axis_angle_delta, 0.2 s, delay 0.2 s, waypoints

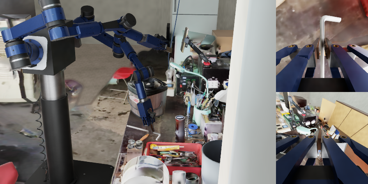R 615 28 514, 64 63 -44, 76 -60 25, 0. L 535 0 46, 29 -11 -95, -34 -94 0, 10. Camera 857 -1698 969, -21 90 -37, 97 23 0

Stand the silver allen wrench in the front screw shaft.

right position: 0.1 -0.1 0.1; rotation: 0.13 0.69 -0.71 0.2
left position: 0.3 0.0 0.3; rotation: 0.30 -0.62 -0.73 0.5; gripper: 0.0
